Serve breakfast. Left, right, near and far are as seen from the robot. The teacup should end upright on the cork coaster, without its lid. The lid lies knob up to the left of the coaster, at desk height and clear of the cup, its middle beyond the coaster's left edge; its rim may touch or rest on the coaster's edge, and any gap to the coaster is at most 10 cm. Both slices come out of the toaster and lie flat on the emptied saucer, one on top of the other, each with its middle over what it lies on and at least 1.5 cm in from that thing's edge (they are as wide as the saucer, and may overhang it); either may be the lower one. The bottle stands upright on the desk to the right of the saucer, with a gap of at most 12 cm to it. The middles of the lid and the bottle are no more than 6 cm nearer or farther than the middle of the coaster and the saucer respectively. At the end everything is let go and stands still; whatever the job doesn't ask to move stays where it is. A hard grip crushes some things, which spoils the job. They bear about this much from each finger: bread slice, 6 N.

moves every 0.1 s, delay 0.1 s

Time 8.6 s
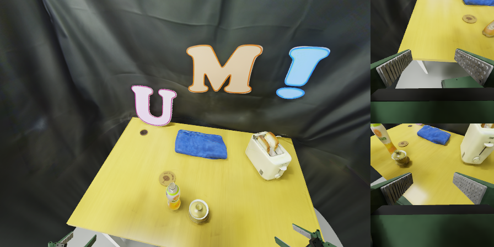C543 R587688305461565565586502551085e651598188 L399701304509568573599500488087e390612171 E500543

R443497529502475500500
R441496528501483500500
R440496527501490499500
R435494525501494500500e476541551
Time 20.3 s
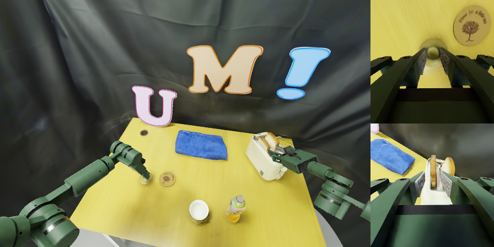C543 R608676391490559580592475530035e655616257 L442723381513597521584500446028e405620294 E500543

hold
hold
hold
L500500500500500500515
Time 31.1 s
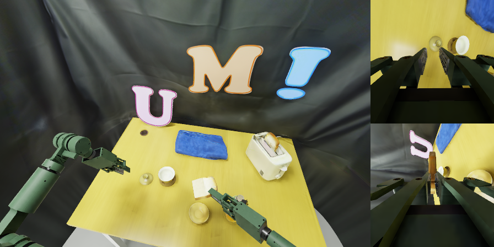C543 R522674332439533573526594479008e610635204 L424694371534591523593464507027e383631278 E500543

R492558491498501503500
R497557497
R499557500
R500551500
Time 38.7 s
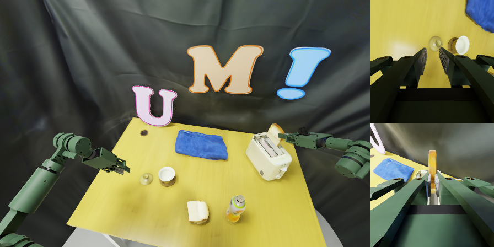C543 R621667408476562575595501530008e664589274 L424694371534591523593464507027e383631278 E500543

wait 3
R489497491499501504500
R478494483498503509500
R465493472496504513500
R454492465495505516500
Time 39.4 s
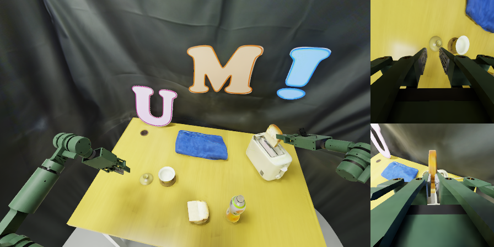C543 R614665403472561574596510527008e665591270 L424694371534591523593464507027e383631278 E500543

R450495462494505518500
R449499460494505519500
R448502459494506519500e493530474
R448504459493506518500
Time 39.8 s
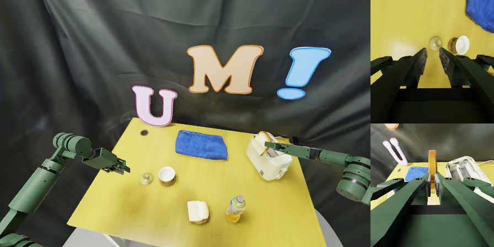C543 R593662387462558572591538517008e665599261 L424694371534591523593464507027e383631278 E500543

R448504459493505519500
R447503459494505519500
R447504459494506519500e473541465
R447503459494506519500e467542461
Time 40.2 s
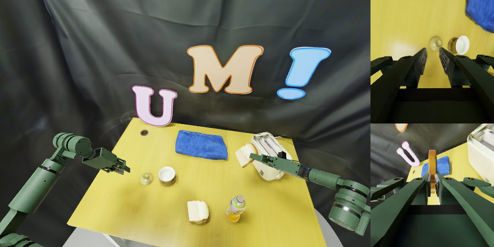C543 R570663369452553570577563505008e658614248 L424694371534591523593464507027e383631278 E500543

R448503459493506519500
R448503459493506519500
R447502459494506519500
R447502459494506520500
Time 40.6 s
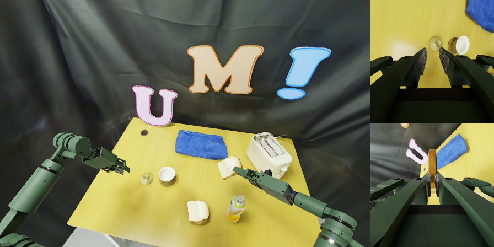C543 R548664352445545571557582493008e642629231 L424694371534591523593464507027e383631278 E500543

R449506460493506519500
R450511461493506518500
R457525467494505516500
R464539471495504514500
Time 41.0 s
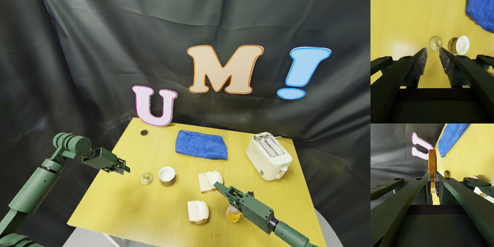C543 R527668336440535572531593482008e619635210 L424694371534591523593464507027e383631278 E500543

R477549481497503508500
R488555490498502504500
R495556496
R499557499
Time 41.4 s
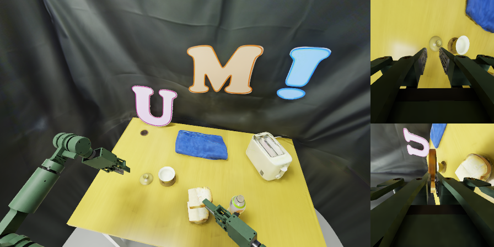C543 R518689329439530573520595477008e605635203 L424694371534591523593464507027e383631278 E500543

R500551501
R500544501
R500531501e497506518
R500521501e500504514
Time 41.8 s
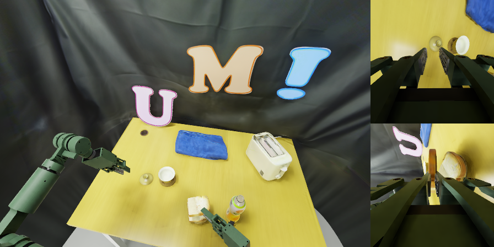C543 R518709329439530573520595477008e601638211 L424694371534591523593464507027e383631278 E500543

R500510500
R500502500
hold
hold
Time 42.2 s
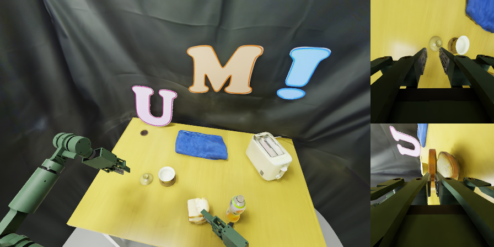C543 R518713329439531573520595477008e601639214 L424694371534591523593464507027e383631278 E500543

R500500500500500500518
R500500500500500500518
R500500500500500500515
R500500500500500500505
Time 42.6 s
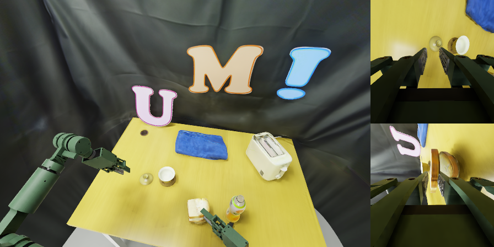C543 R518713329439531573520595477022e601639214 L424694371534591523593464507027e383631278 E500543

hold
hold
hold
R508500490
R516500480
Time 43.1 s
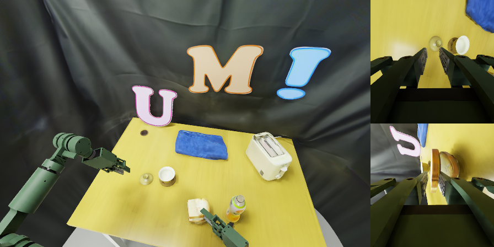C543 R518713329439531573520595477024e601639214 L424694371534591523593464507027e383631278 E500543

R522499474499500500505
R524496471499500500506
R523480471500500500531
R522464473500500500530
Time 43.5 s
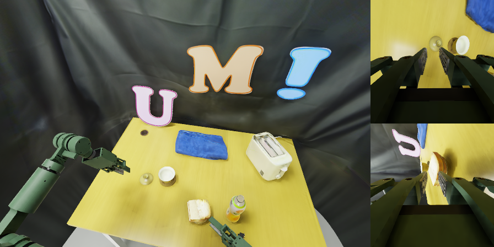C543 R527710318439531573520595477030e609635204 L424694371534591523593464507027e383631278 E500543

R517468479500500500536
R512476485500500500521
R506488493499500500513
R502497498499500500505
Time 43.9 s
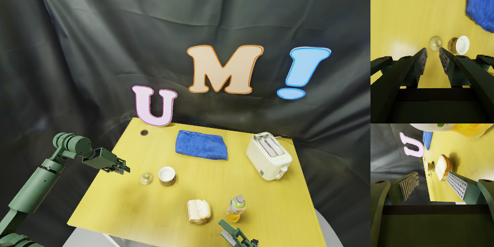C543 R533699310439530573520595477065e617628193 L424694371534591523593464507027e383631278 E500543

hold
hold
hold
hold
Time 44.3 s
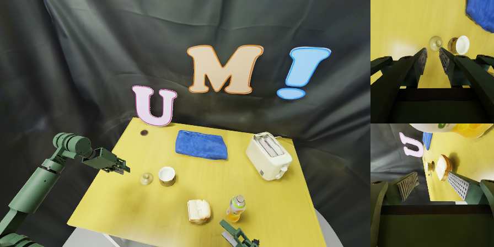C543 R534698310439531573520595476068e617627192 L424694371534591523593464507027e383631278 E500543

hold
hold
hold
hold
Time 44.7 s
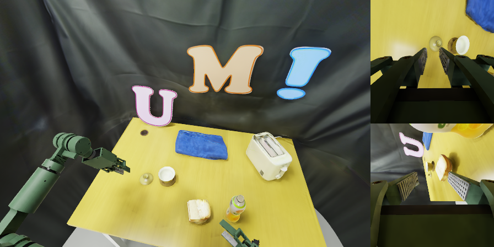C543 R534698310439531573520595476068e617627192 L424694371534591523593464507027e383631278 E500543

hold
hold
hold
hold
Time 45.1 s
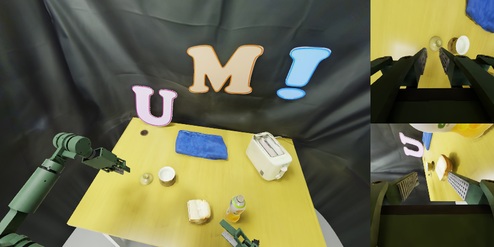C543 R534698310439531573520595476068e617627192 L424694371534591523593464507027e383631278 E500543

hold
hold
hold
hold
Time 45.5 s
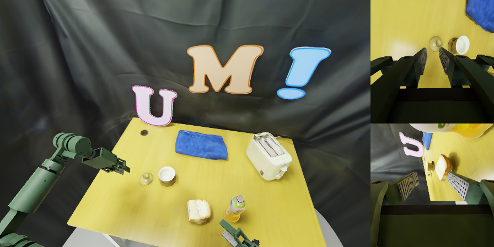C543 R534698310439531573520595476068e617627192 L424694371534591523593464507027e383631278 E500543

done
